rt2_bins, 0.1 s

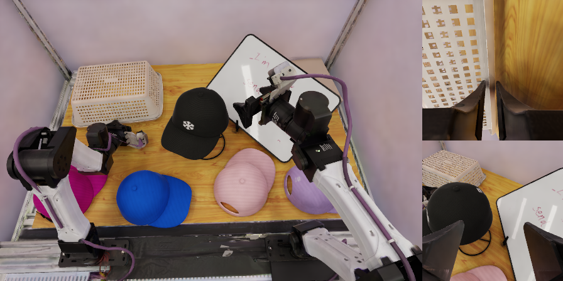R 344 -158 308, 81 57 -10, 57 -82 -1, 85. L 458 309 23, 88 -17 -44, -45 -1 -89, 12. Camera -84 -48 847, 49 0 -87, -3 -100 -1

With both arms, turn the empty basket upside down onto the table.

0 128 128 128 128 128 128 1 128 128 128 128 128 128 255
